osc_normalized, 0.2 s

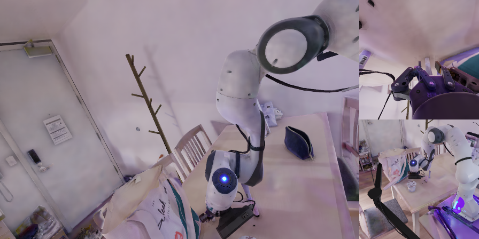R 654 15 33, 50 -33 -80, 57 82 1, 48. Camera 272 528 624, 55 -80 -23, -81 -46 -36

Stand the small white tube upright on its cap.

[-0.089, 0.068, 0.217, 0.005, 0.014, -0.005, -0.09]
